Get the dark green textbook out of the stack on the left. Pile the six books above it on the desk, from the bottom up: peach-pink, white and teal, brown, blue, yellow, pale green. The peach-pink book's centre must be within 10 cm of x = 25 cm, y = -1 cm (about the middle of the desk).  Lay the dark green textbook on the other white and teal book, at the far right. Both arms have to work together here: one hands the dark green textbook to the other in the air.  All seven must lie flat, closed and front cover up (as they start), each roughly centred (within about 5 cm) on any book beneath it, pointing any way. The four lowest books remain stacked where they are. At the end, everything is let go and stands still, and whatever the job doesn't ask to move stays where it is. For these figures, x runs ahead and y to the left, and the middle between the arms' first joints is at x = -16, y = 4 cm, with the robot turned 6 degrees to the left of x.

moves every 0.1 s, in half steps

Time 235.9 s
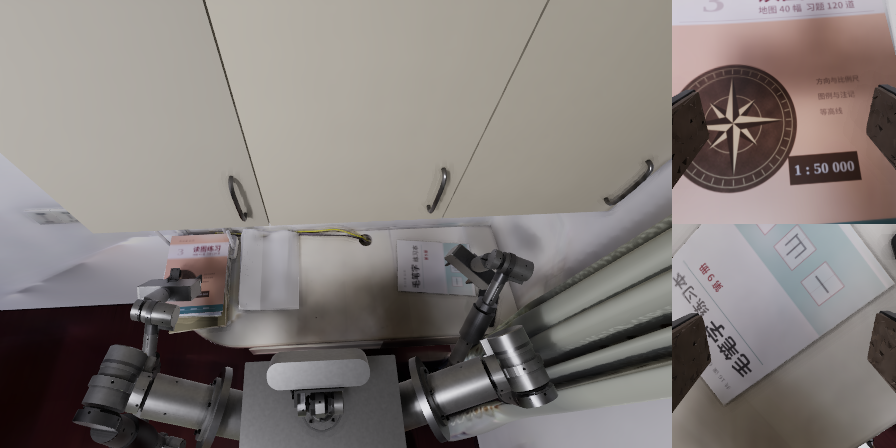C559 R603788374501596529574519435078e587782292 L380783364499581559600500502078e378779249

L494492492499494486500
R504494504 L489490481498488470500
R504496504 L485488479498486466500
R502498502 L483488479496484466500
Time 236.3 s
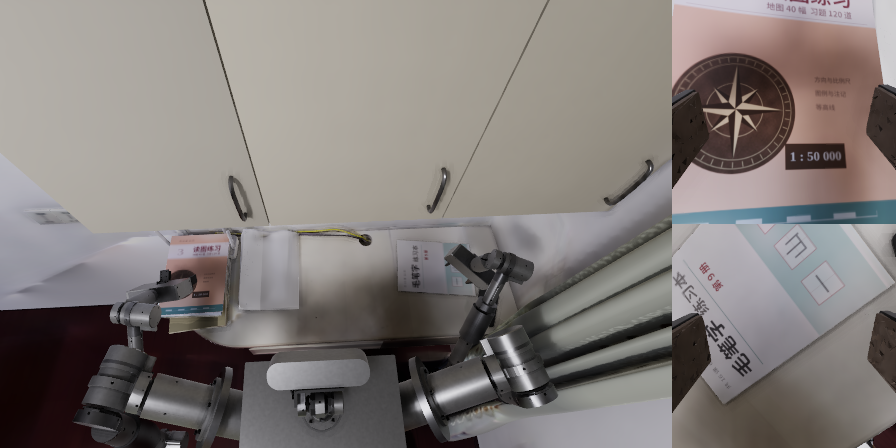C559 R603788374501596529574519435078e587782292 L377780361510580559598481511078e379779249

R502496502 L487486481496486468500
R504496502 L487486481496488468500
L487486479498488466500
L485486479498486466500
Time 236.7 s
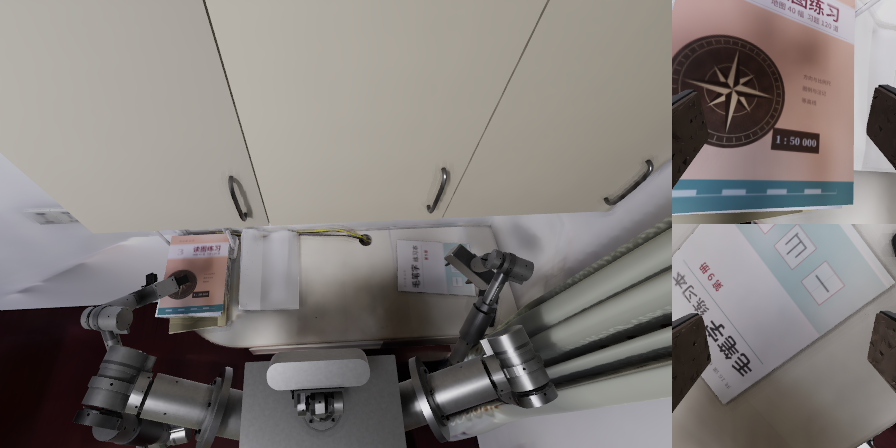C559 R603788374501596529574519435078e587782292 L374776357524577559588457520078e379781252

L485488479496486466500
L489486481496486466500
L487486481498486466500
L485488479498486466500
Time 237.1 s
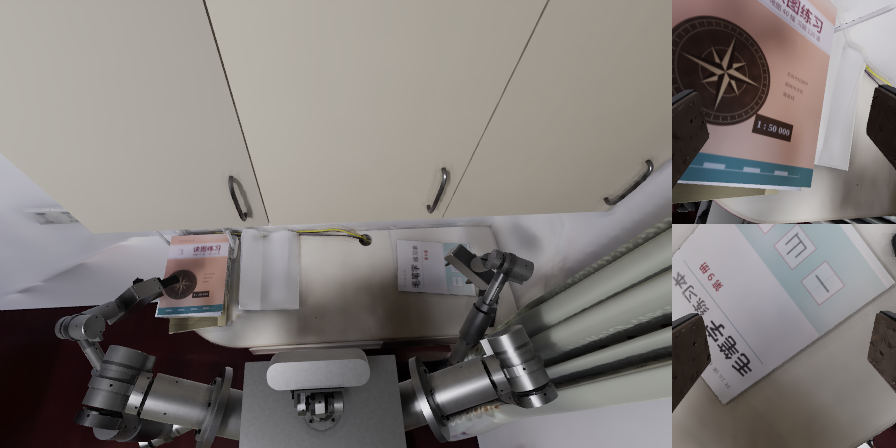C559 R603788374501596529574519435078e587782292 L371771353536570561572437530078e380781253

L485486479496486466500
L487486481496486468500
L485486481498486466500
L485486479498486466500
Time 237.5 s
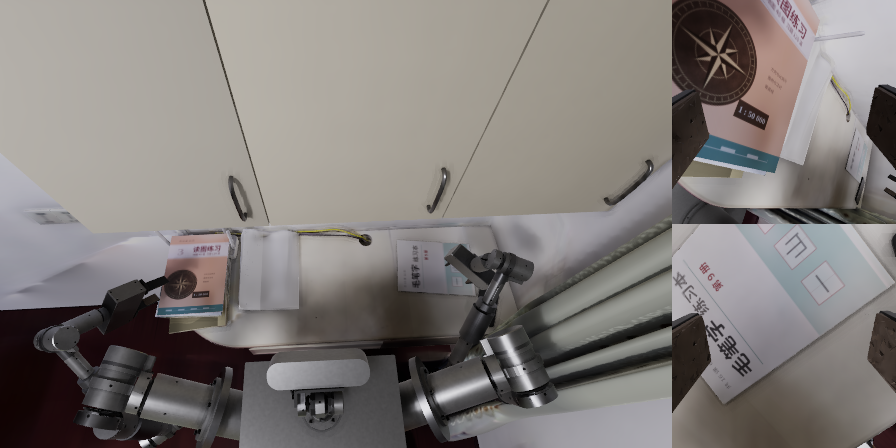C559 R603788374501596529574519435078e587782292 L367767349546561565550422537078e380782253

L485488479496486466500
L487488479498488466500
L493494486499494480500
L498504494
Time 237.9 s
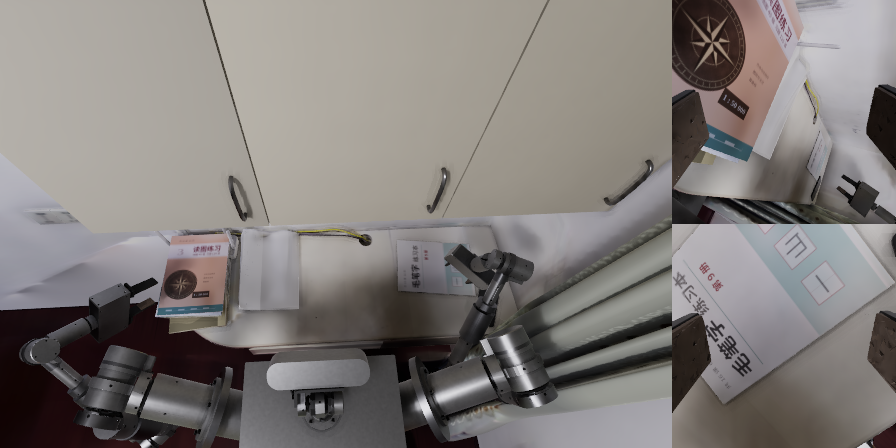C559 R603788374501596529574519435078e587782292 L364764347551553568533415541078e381782252

L502506498
L504506498
L502506496
L502504496e501498490
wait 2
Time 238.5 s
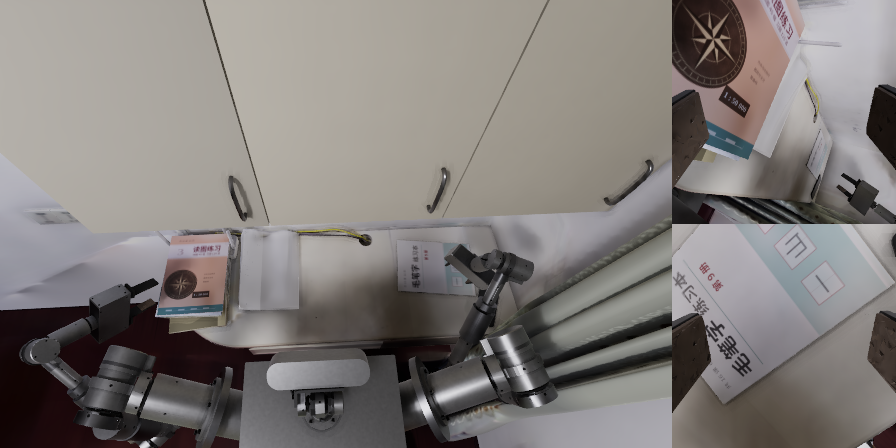C559 R603788374501596529574519435078e587782292 L364765346552553567533415541078e380781250

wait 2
L498504498e495496486
L489514489502504502500e480484457
L477526477502508504500e462468420
L468536462502508502500e450448391
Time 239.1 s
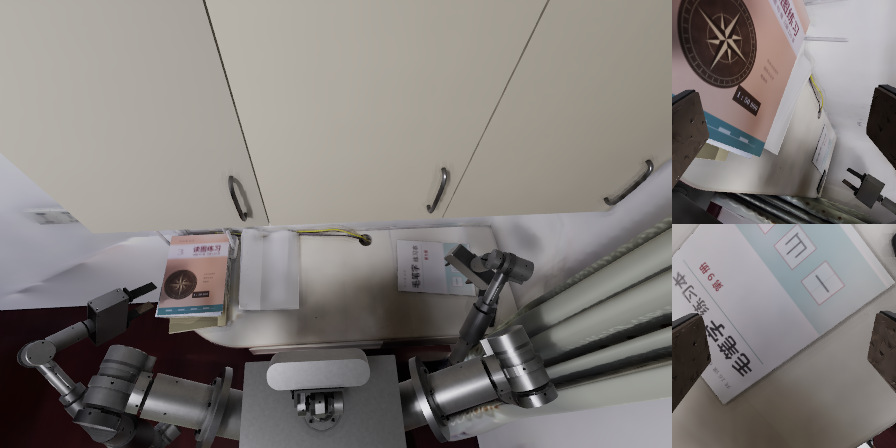C559 R603788374501596529574519435078e587782292 L362769343554552566536415538078e376776239

L457544450500506500500e449426373
L445550437e449408369
L444546433496496498500e461398380
L442542433494490498500e472398396
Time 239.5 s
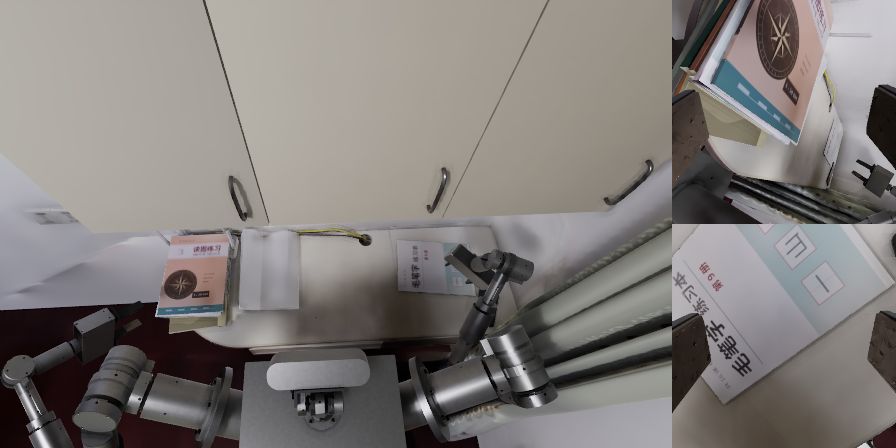C559 R603788374501596529574519435078e587782292 L351778332554552566535414538078e367759215

L445538439494488498500e480412421
L464524460496492500500e489442453
L487510483e495476482
L498502496
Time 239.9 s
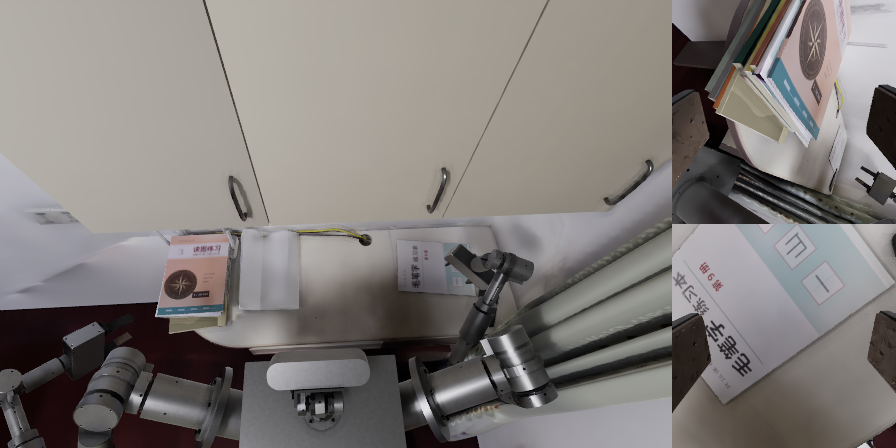C559 R603788374501596529574519435078e587782292 L345782325552553567533415542078e364748206

hold
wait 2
L509530519e503516512
L537596560500498498500e516548537
L571640592e527570558
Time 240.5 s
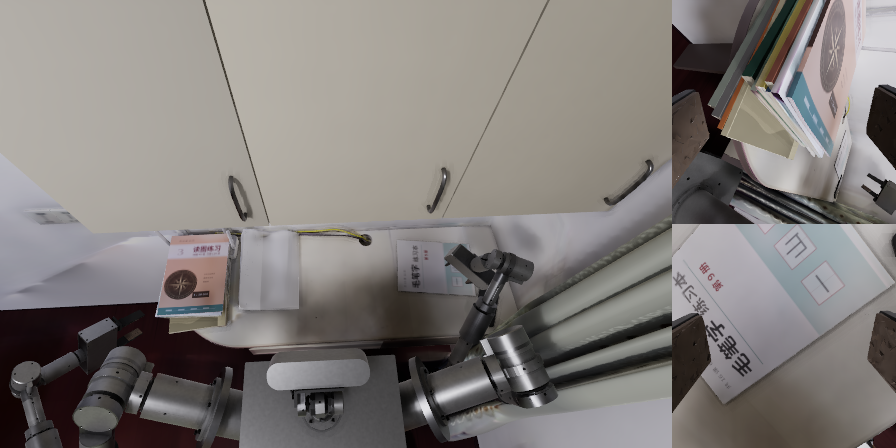C559 R603788374501596529574519435078e587782292 L349795333551554567533416542078e365753209

L574612578500502498500e525558549
L534544536e509524525
L510506509
L500500500
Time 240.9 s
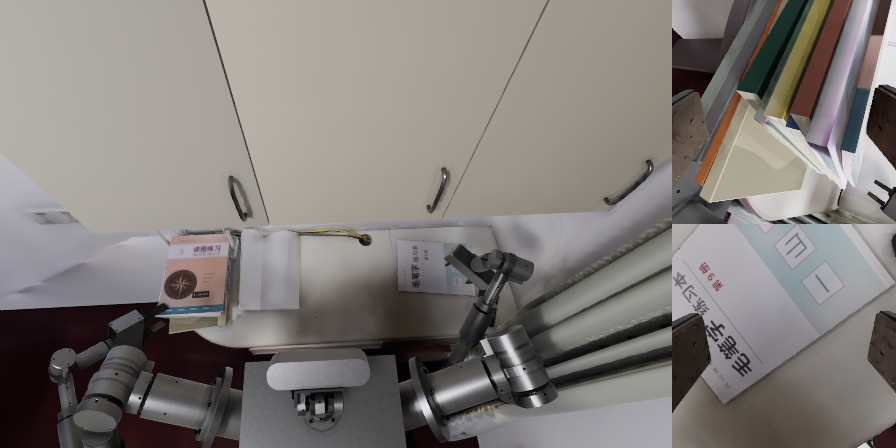C559 R603788374501596529574519435078e587782292 L358805341553552567532415541078e368759215

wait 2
L500502500
L498504500
L498504500
L500506500
L500506500
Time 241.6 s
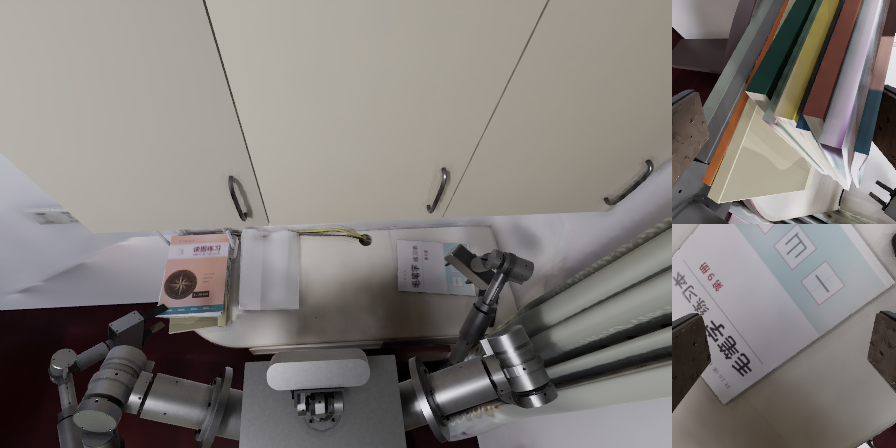C559 R603788374501596529574519435078e587782292 L357806340553553567532415542078e368759215

L500504500
L500506500
L500500500
L500500500
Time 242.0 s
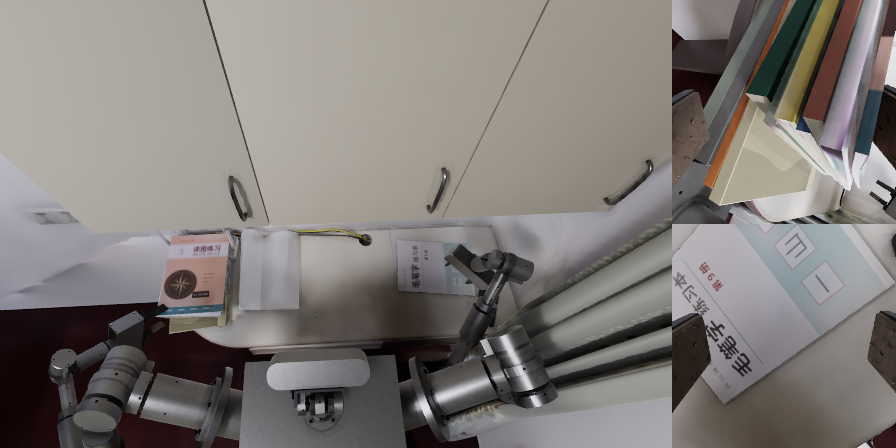C559 R603788374501596529574519435078e587782292 L357806340553552567532415541078e368760215

hold
hold
L496504496
L494506494
L491504487
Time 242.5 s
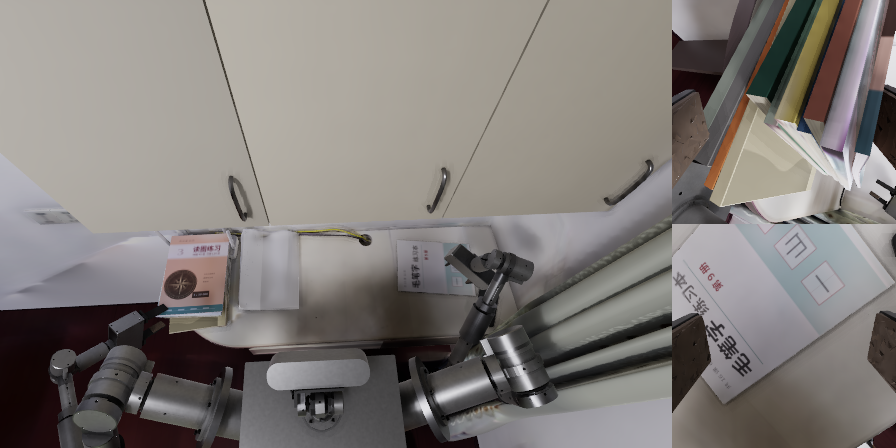C559 R603788374501596529574519435078e587782292 L357807340553552567532414540078e368759215

L485502479
L481502475
L481502477
L483502477
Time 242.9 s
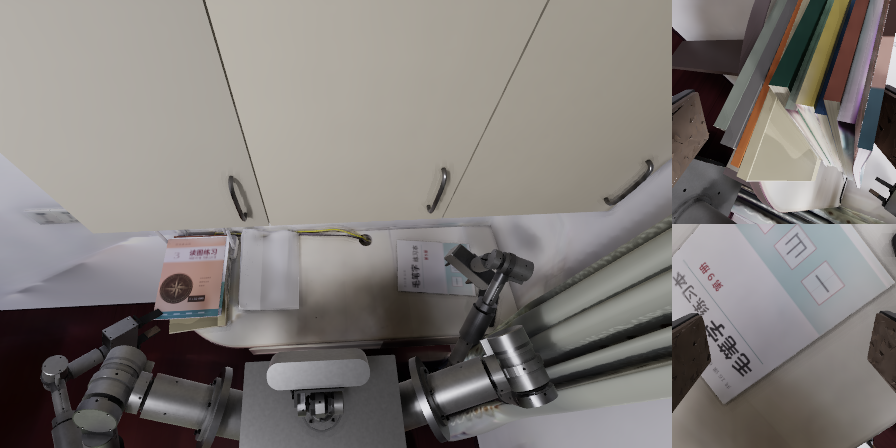C559 R603788374501596529574519435078e587782292 L353807336553551568532414540079e369758213

L491502485
L489502485
L483502479
L481502475
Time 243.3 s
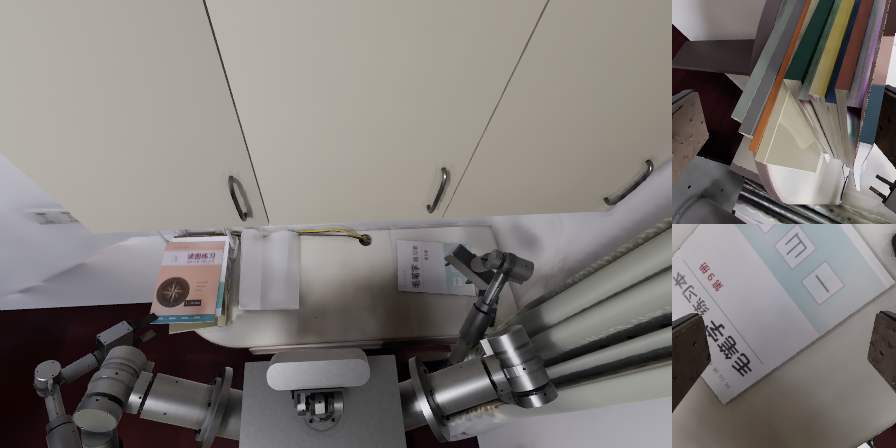C559 R603788374501596529574519435078e587782292 L350807332553551568532414540079e368757212

L483502477
L483504477
L489502485
L502492500513500491500
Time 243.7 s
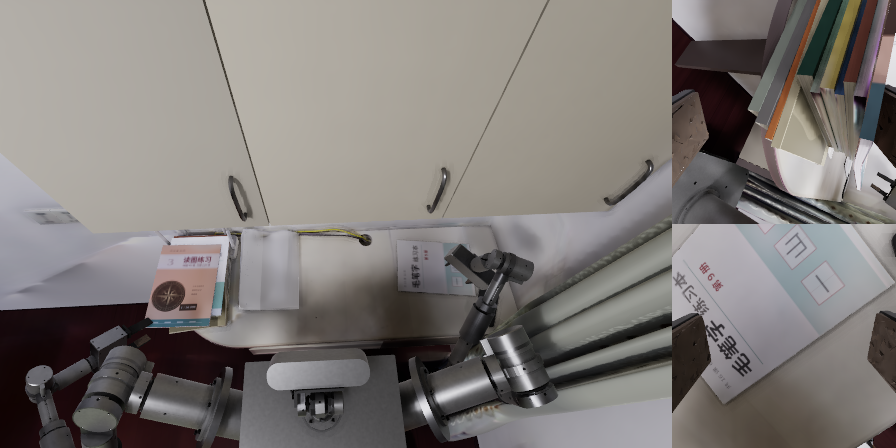C559 R603788374501596529574519435078e587782292 L347806329553550568532414539079e368756212

L511484513525500481500
L515478519529500478500
L515478519529500478500
L513478519529500476500
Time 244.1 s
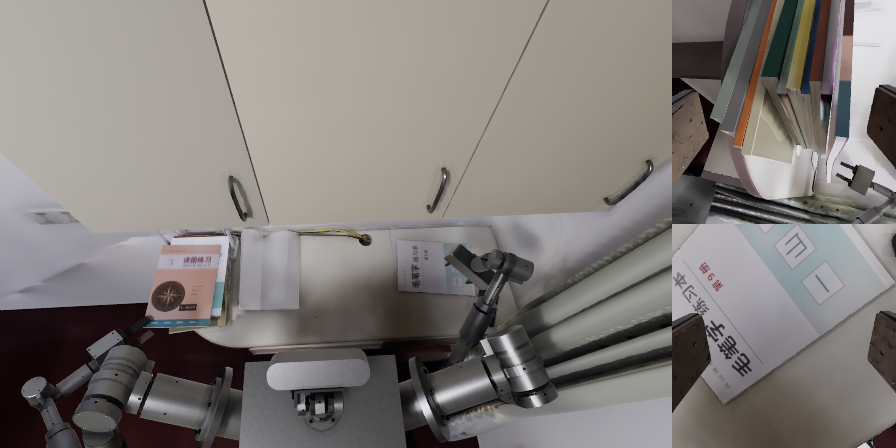C559 R603788374501596529574519435078e587782292 L349803331559527576517404521079e371762216

L513480519529500476500
L513480519529500476500
L515482519529500478500
L509490513517500487500
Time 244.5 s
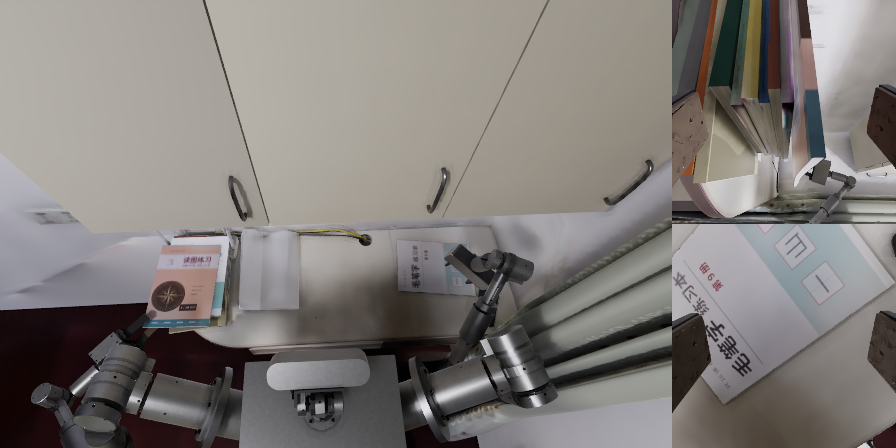C559 R603788374501596529574519435078e587782292 L352800335562501579501400501079e373767223

L504496504
hold
hold
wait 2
L500500500500500500460
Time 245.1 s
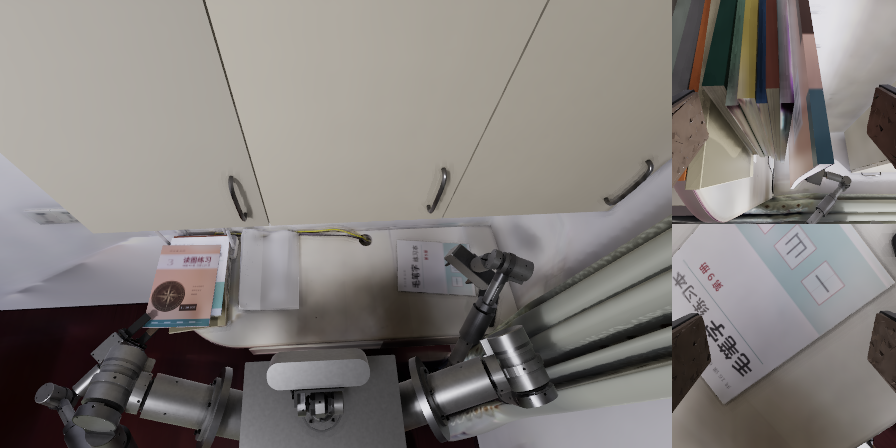C559 R603788374501596529574519435078e587782292 L353800335562500579500400500069e373768224

L500500500500500500460
L500500500500500500460
L500500500500500500460
L500500500500500500472
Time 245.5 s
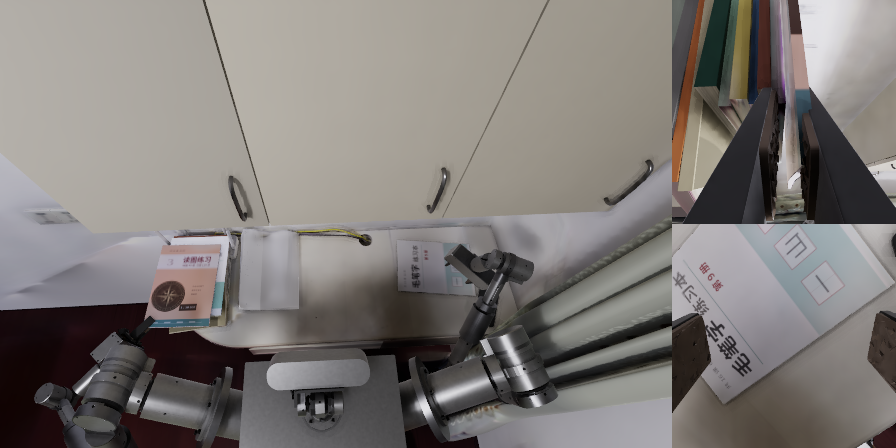C559 R603788374501596529574519435078e587782292 L353799335562499579499400499006e373768224

L500500500500500500492
L500500500500500500495
L500500502500500500495
L498500500500500500495
L514460499
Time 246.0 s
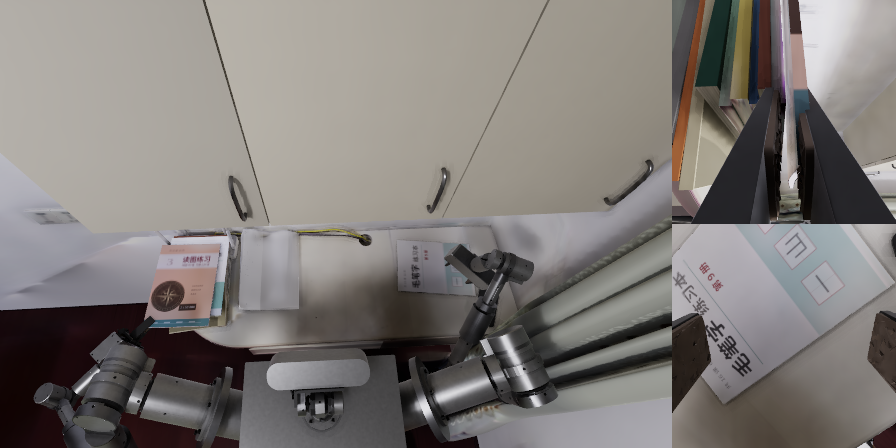C559 R603788374501596529574519435078e587782292 L353798335562500579500400500005e374768223

L530420498
L556420495502506502495
L575442492500514500495
L581446492500516500495
